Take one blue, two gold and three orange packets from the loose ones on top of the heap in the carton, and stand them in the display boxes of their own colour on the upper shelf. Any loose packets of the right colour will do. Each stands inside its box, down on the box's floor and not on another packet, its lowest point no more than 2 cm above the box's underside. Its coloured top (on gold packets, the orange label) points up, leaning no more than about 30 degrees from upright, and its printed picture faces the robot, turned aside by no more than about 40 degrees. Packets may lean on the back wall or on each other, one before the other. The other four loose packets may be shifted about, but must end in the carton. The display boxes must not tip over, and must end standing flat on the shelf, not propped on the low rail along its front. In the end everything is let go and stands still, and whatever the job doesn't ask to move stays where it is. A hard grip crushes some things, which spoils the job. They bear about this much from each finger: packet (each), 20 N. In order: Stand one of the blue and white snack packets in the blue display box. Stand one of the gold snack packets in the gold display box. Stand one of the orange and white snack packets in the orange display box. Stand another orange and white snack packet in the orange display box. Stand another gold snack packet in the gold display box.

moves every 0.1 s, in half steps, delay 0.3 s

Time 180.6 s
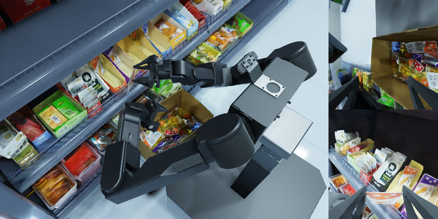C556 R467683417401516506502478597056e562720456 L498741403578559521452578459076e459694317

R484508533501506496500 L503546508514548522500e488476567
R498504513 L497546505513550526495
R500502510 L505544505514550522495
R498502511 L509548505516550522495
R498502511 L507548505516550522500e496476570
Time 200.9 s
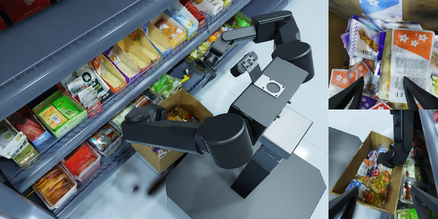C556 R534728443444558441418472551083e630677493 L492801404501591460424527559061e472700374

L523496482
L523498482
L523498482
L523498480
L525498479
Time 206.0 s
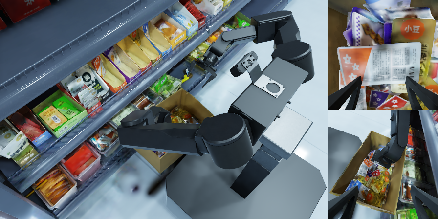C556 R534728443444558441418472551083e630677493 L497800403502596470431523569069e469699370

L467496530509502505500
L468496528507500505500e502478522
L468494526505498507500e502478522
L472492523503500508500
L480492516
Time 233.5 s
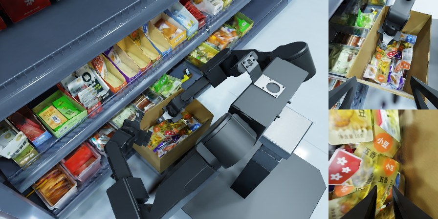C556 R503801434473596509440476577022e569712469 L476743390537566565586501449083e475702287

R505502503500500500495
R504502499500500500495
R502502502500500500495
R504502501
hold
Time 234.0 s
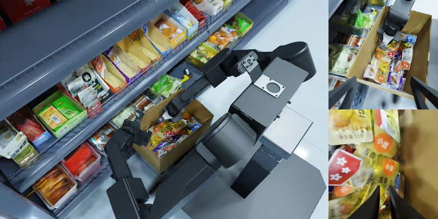C556 R503801434473596509440476576013e569713469 L476743390537566565586501449083e475702287

hold
hold
hold
hold
hold
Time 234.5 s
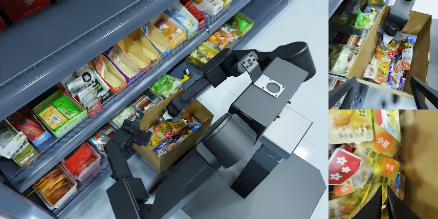C556 R503801435473596509440476577008e570713469 L476743390537566565586501449083e475702287

R500506500
R500512500
R502514502
R500514502
R498512498
R498514498
R499514494
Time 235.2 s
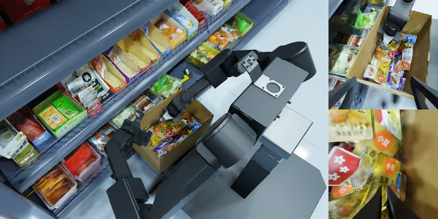C556 R504802435473596508441476577008e570713469 L476743390537566565586501449083e475702287

R497512492
R494510489
R494510487
R494510487
R494510487
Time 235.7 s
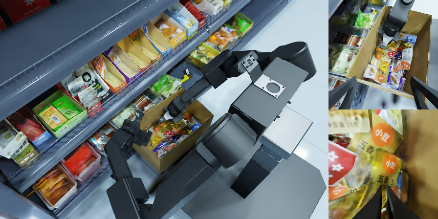C556 R504805437473596509441476577008e570714468 L476743390537566565586501449083e475702287

R494510489
R494506489
R494504489
R494502489
R494500489
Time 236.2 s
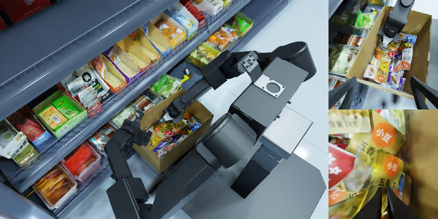C556 R504807437473596509441476577008e570715467 L476743390537566565586501449083e475702287

R494500487
R494500487
R494500491
R497502496
hold
hold
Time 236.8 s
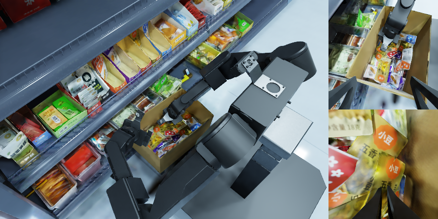C556 R504807435473596509441476577008e569715467 L476743390537566565586501449083e475702287

hold
R500502500
R500504500
R502506500
R500500500
R500500500
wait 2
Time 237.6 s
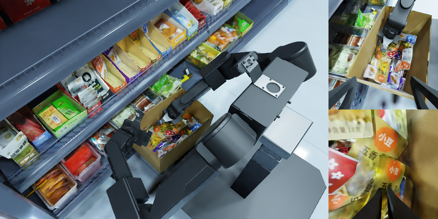C556 R503807435473596509440476577008e569715466 L476743390537566565586501449083e475702287

R504500497
R505500493
R508498488
R511498484
R515496481
R519498480
R518496474
R520498474
R519498478
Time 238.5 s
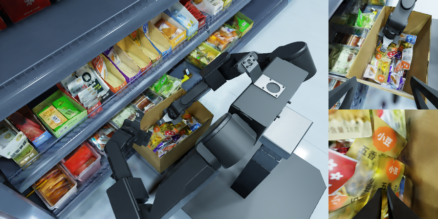C556 R503807435473596511442475577008e569716466 L476743390537566565586501449083e475702287

R517500483
R516502485
R516504485
R500500500500500500500
R500500500
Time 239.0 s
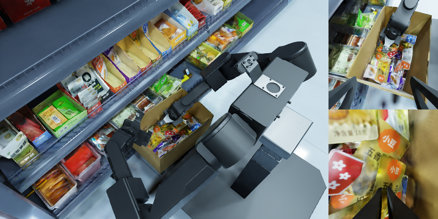C556 R504807434472595511442474577008e569716466 L476743390537566565586501449083e475702287

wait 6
R506500497
R509500492
R512498486
R513498483
R515498481
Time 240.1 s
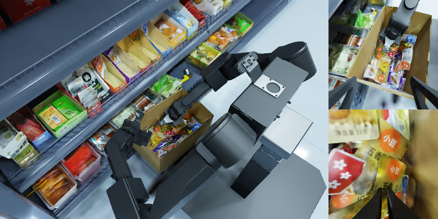C556 R504807433472595511442474577008e570716466 L476743390537566565586501449083e475702287

R517498481
R517498479
R519498478
R519500478
R520500478
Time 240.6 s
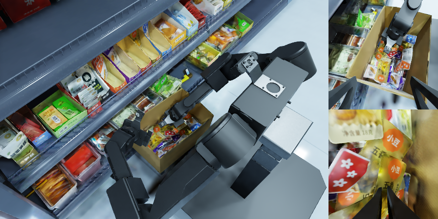C556 R506806432472595512443473577007e570717466 L476743390537566565586501449083e475702287

R520500476
R522500474
R522500474
R522504474
R522502474
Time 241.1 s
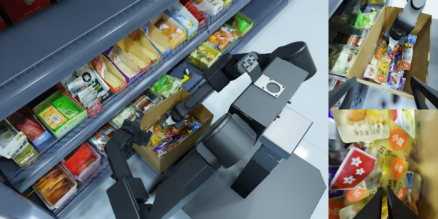C556 R507805430472595513443473577007e572717466 L476743390537566565586501449083e475702287

R525502471495496497500
R524502473495496497500
R519506478496496499500
R515508481
R517508481
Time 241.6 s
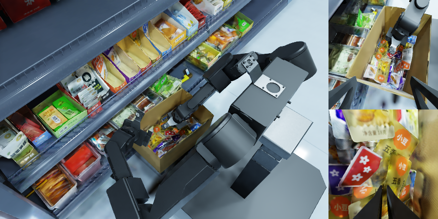C556 R509804428471595513443472578007e573718466 L476743390537566565586501449083e475702287

R500500500500500500500
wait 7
R497492507497498496500
R492482514495498493500
R483486529495500495500
R474490545
R477494545
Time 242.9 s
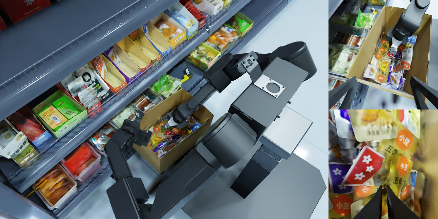C556 R510804427473596511441474577007e573718466 L476743390537566565586501449083e475702287

R477496551504508501500
R475496551504508501500
R474496549505506503500
R474494545503506504500
R476490539503506504500
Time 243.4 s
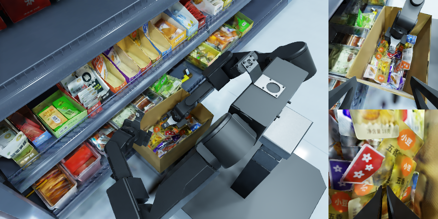C556 R509804429475597507438478576007e572716468 L476743390537566565586501449083e475702287

R476494537502506502500
R477498532503506504500
R479500532505506503500
R483498527504506501500
R483494519
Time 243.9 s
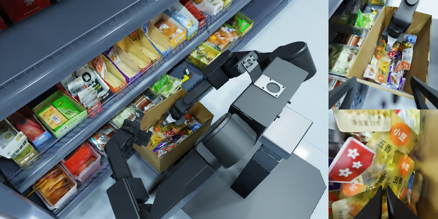C556 R508806433475597507438479576007e571715468 L476743390537566565586501449083e475702287

R481494522503504504500
R483492519
R483492519502504502500
R485492519
R485494519
R488494514
R488490502
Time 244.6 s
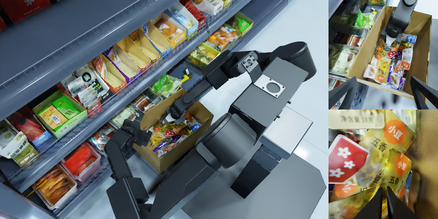C556 R507807435475597508439478576007e571715468 L476743390537566565586501449083e475702287

R491492495
R495494493
R499496492
R499498494
hold
